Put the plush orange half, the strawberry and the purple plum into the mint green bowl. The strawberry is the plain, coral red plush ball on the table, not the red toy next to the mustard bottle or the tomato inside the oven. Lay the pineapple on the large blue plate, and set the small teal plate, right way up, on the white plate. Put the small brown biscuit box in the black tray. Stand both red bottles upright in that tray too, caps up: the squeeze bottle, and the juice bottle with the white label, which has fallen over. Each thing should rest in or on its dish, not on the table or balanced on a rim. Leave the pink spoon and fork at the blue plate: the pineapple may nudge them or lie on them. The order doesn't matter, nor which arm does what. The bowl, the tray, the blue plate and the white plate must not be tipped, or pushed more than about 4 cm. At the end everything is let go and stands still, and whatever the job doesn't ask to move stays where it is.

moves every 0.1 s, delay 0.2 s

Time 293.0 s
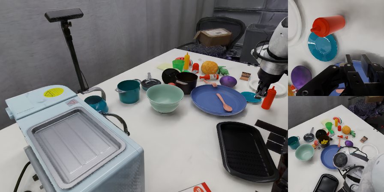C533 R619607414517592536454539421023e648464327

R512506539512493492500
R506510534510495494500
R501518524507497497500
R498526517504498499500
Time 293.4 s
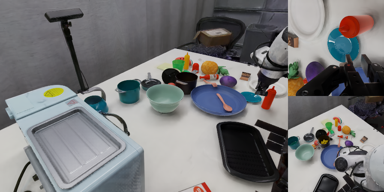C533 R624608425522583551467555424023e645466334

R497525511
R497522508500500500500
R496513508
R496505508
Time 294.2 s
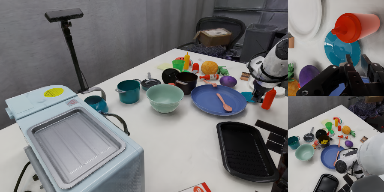C533 R625618428523582553470558424023e640471343

R497499504
R498500503
hold
hold
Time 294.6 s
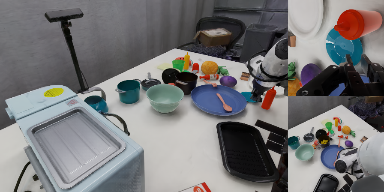C533 R624617429523581554469558425023e640471343

hold
hold
hold
hold
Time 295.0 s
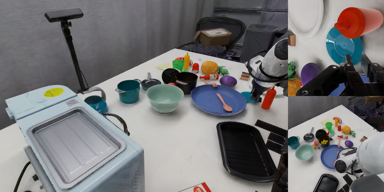C533 R624617430522581554469558425023e640471344

R501502499
R501505498
R500508498
R500510498
R500510498
R500510498
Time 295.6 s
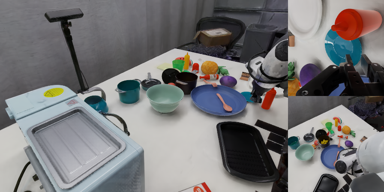C533 R624619429522581554469558425023e640472344

R500510500
R501510501
R501508502
R502507503
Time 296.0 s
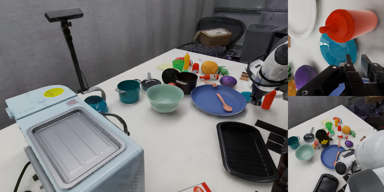C533 R624622428522582554469558424023e638473346

R502507503
R502506504
R502506505
R503505506
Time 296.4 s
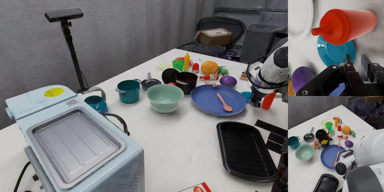C533 R624624428522582553469558424023e638474348

R503505507
R503504506
R502504505
R502504504
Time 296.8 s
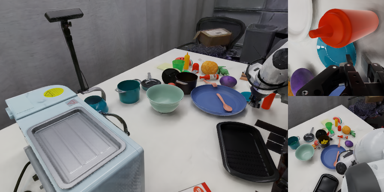C533 R625625430522582554469558425023e637475350

R501505503
R500500500
R500500500
hold
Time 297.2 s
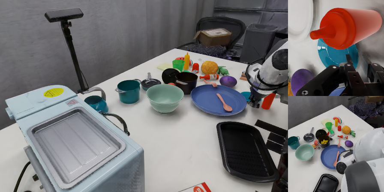C533 R625626431522581554469558425023e637476351

hold
R501501501
R502502503
R503502506
R505502508
R505502508
R505502507
R503503504499499499478
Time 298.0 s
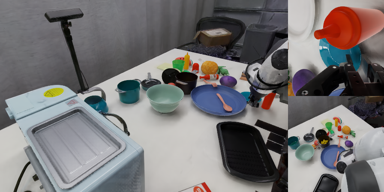C533 R625626432522581554469559425022e637476352

R501504501499499499478
R500506498499499499482
R499506496499499499491
R499505496499499499493
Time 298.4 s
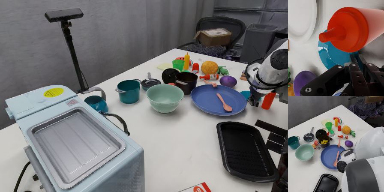C533 R626626433522581554468559426010e637477352

R499504496499499499493
R499500496499499499493
R499497496
R499490497
R499484498
R499476498
R500470498
R501467495
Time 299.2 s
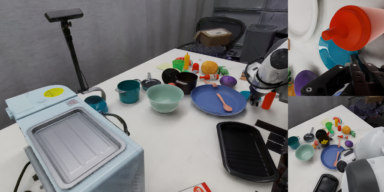C533 R626626434522581554469559426007e637477352

R503466492
R504470490
R504473489
R503481489
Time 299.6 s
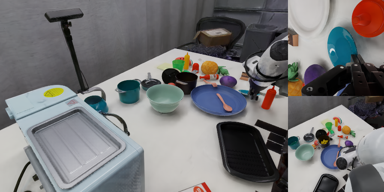C533 R625619436523580555469560426005e639474348

R503487489
R503491489
R503493490
R503494490
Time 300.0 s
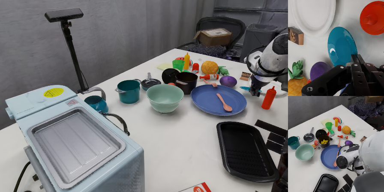C533 R625614436523580555469560426005e641471345

R503493491
R502493492
R500494494
R499497497
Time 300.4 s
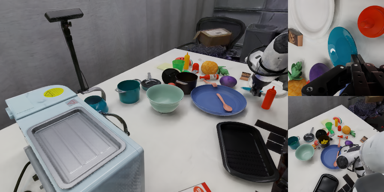C533 R626614434523581554469559425004e641471344

hold
hold
R500502501
R501502502
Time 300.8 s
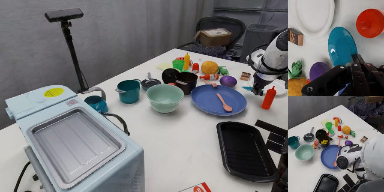C533 R626612433522581554470558425004e642470341

R500502502
R507499513502502496496
R512496524504504493496
R518495539505505491496
R519496549506504491496
R524502555504503494496
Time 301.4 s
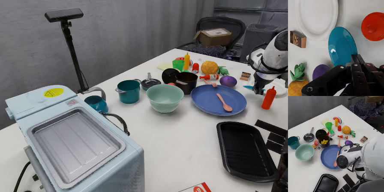C533 R628611435526580555470560426004e642470342

R529509557503502497496
R539514549502503499496
R546518540502503502496
R549520526502502503496
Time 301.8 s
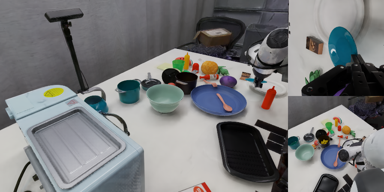C533 R636609448533575557470565430004e641472346

R549520515502502505496
R540521509502502504496
R532520508502503504497
R519521509502502502497
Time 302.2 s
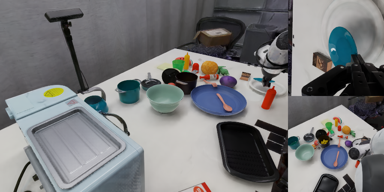C533 R649612454534575557468566431004e643476353

R509523511503502501497
R501522510
R498520510502500502497
R497515510
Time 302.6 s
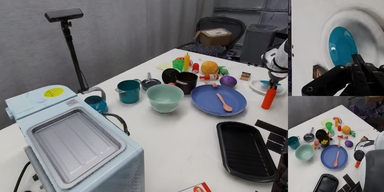C533 R658617454535575556466566433004e645478356

R497511510
R497508509502500502516
R498507509502500501516
R498506508502500501514
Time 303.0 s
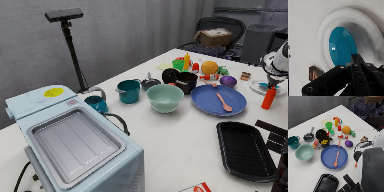C533 R658620454535576556466565432005e644480359

R498506508502500501505
R498506508
R499505507
R500504505
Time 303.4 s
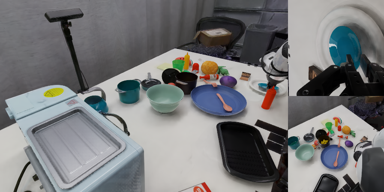C533 R658621455534576556466565432020e644480359

R501502503
hold
hold
hold
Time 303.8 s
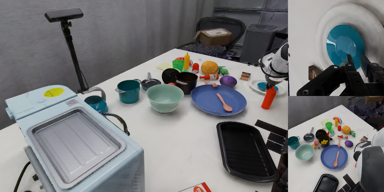C533 R658622456534575557465566433020e644482361

hold
hold
hold
hold
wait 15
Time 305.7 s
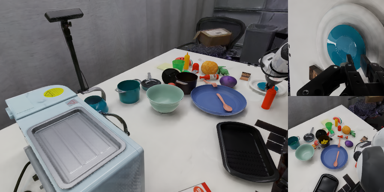C533 R658622456534575557465566434020e644482361

hold
R497488495499500500500
R494475489498501499500
R488468490498500500500
R483465492498500502500
R475471507498499503500
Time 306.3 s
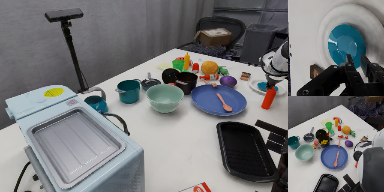C533 R657619456534575557465566433020e645480359

R470479521497499503500
R468484542496501502540
R467487560496502501540
R462491573495502503540
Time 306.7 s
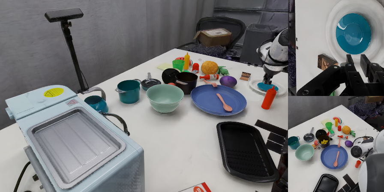C533 R650609457533576556464565433021e644476353

R459498578494501504540
R455508578491501507540
R454516577490500510540
R448524576487500516531
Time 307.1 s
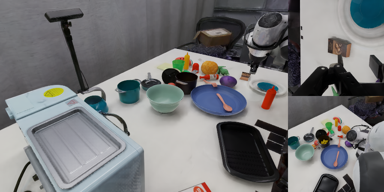C533 R641603471533579552460562432050e642478356

R443529576485499522522
R438527569484499525513
R435523564484499526500
R440517552486499522500
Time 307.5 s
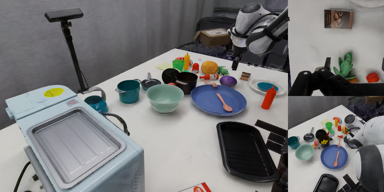C533 R624605490521589539451545425088e643490369

R445512542488500519500
R457507537494500514500
R468503536499501511500
R481505528501501508500
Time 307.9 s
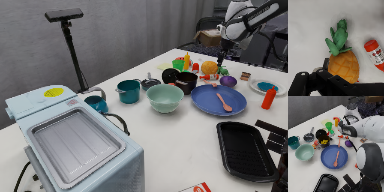C533 R608606501504596526445524420090e645503379

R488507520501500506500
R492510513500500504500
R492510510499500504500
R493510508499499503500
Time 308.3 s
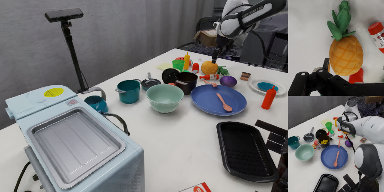C533 R604604507499596527443522421090e644509382

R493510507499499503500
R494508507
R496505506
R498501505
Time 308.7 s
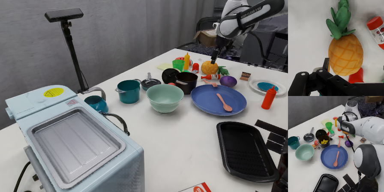C533 R603606508498597526443520420090e644511383

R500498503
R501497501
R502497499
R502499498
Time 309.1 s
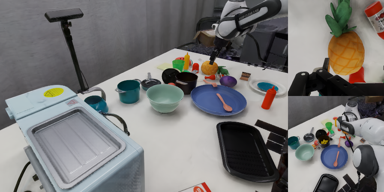C533 R602607509496596526443519420090e643514384

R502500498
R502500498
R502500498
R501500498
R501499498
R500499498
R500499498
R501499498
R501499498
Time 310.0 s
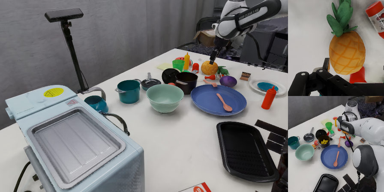C533 R602607510496596526443519420090e643514384

R501499498
R501499498
R500499498
R501508505500495498500
R501517513500490496500
R499525518500491497500
R496531524501494499500
R495536525502497501500
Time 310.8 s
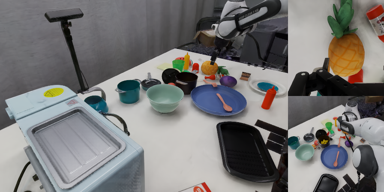C533 R603608509497597525448520417090e643515384

R495539524
R496535522
R496529521
R497521519503501501500
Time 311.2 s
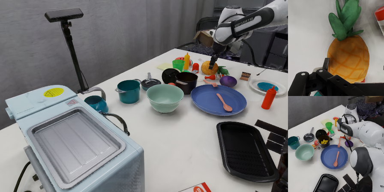C533 R602617512497597524451520415090e641524386

R497517516
R498513514
R499509513
R500507511502501501460
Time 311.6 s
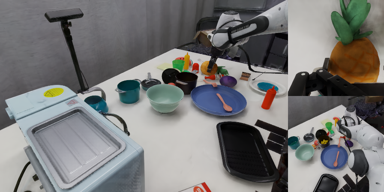C533 R601622515497597525451521415090e640531388

R500506510501501501460
R501506509501501501460
R501507508501501501460
R501507508502501501460
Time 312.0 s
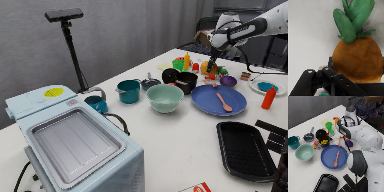C533 R601622516497597526450521416075e639533388

R501506507501501501460
R501505506501501501460
R501504505
R501504505
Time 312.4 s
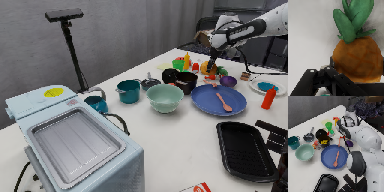C533 R600623516496596526450521416073e639535388

R502504504
R502504504
R503493503
R504482501502501501490
R505474498
R506467495
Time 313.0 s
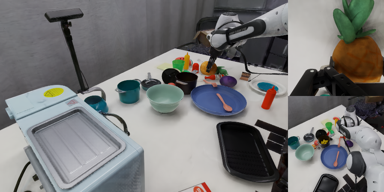C533 R600623517496596526450521416073e639535388

R507466494
R507468494501501501490
R507476495
R506483496
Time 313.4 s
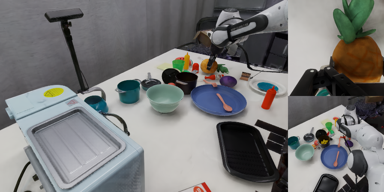C533 R600618516496596526451521416073e639531388

R505488497
R504489498
R503489500
R503487501
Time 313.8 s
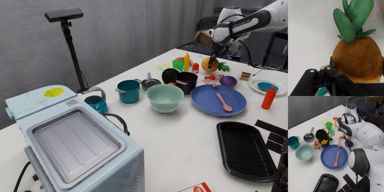C533 R601615515497597526451521415073e640527387

R503489501
R502492499
R499497498
R497501498
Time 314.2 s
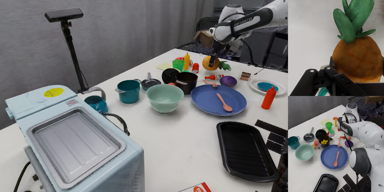C533 R602613515496596527450522416073e641525387

R497502499
R498502501
R500501502
R501500503
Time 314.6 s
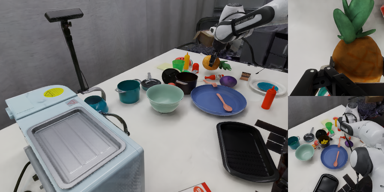C533 R602612514496596527450521416073e642523386

R501500503
R501500503
R500500502
R500500502
R500500502
R500500502
R500500502
R500500502
R500501502
R500501501
R500502501
R499502501
R497496499501501500490
R494490497502502500490
R486481482502504500490
R480473465502504499490
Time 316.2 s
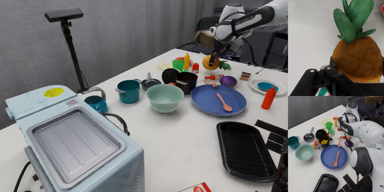C533 R602612515495596528449521417073e641522386

R478471441500504498490
R480471423499504497490
R490479406497504495490
R501486396497504494490
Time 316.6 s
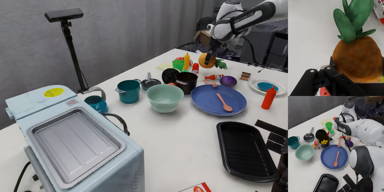C533 R593607510493595531446522419073e640514383

R511495389497504494490
R517500387497505494490
R517503387497505494490
R515505389498505495490
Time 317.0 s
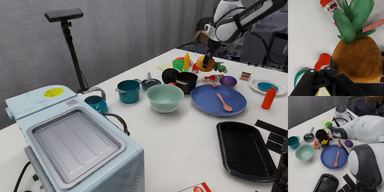C533 R585604490495596529445522419073e639498374

R508506398499505497490
R503508407500505499490
R498511422501506500490
R494514435502506501490
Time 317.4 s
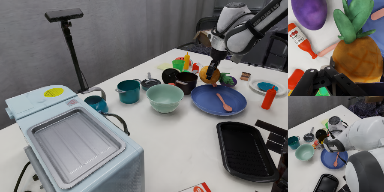C533 R583608459499597526443521420073e637483361

R496515451502505501490
R499515462501504501490
R506515476
R512515486
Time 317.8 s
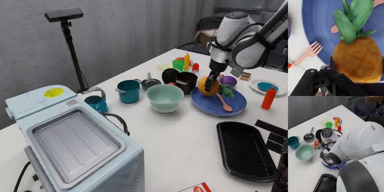C533 R577614442499596526441520422073e633479355

R514514493500502499490
R514513495
R513510496
R513508496500501499490
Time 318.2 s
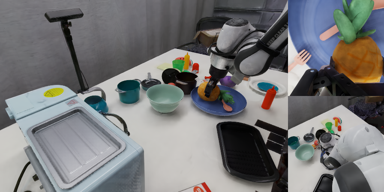C533 R576617438499596526440520423073e632480354

R511505496500501499517
R511503496500501499517
R511503496500501499517
R511503496500501499510
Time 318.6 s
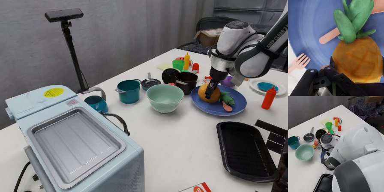C533 R577620437499597526440520422076e631481355

R510502496
R510501496
R508501496
R506499497
